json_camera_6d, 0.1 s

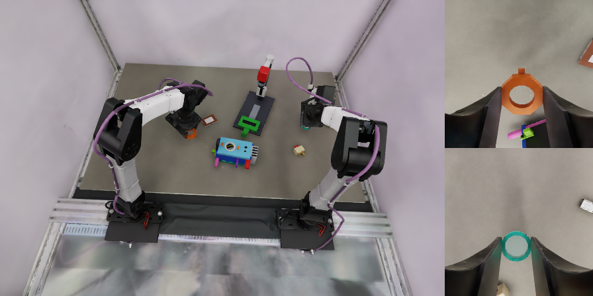R 363 -108 997, 9 -12 99, 100 4 -8, 35. L -137 -69 946, -24 26 94, 65 -68 35, 49. Camera 869, 2 -49 -87
{"right": {"position": [0.363, -0.108, 0.997], "rotation": [0.033, -0.992, -0.122, 0.996, 0.043, -0.081], "gripper": 0.035}, "left": {"position": [-0.137, -0.069, 0.946], "rotation": [-0.726, -0.688, 0.007, 0.646, -0.679, 0.350], "gripper": 0.049}}

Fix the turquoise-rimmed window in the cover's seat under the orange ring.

{"right": {"position": [0.331, -0.120, 0.965], "rotation": [-0.180, -0.979, -0.096, 0.983, -0.182, 0.016], "gripper": 0.022}, "left": {"position": [-0.114, -0.075, 0.929], "rotation": [-0.642, -0.747, 0.173, 0.766, -0.631, 0.120], "gripper": 0.034}}
